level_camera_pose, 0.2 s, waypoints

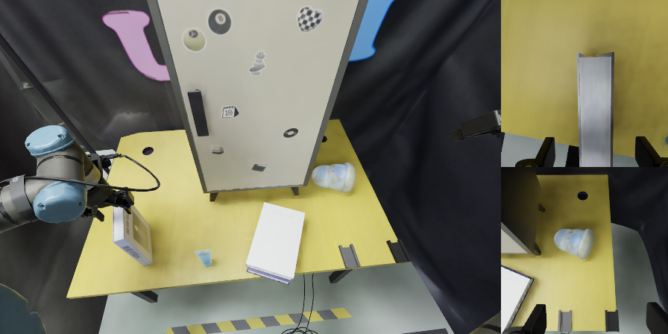R 453 343 349, -5 88 47, 99 0 11, 88. L -402 654 330, 1 100 0, 95 0 31, 73. Camera 915, 0 79 61, 100 0 0
R613586337495588547599500511088 L399664333501600500595500531073

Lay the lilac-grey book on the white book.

L400672332500600500595500531052
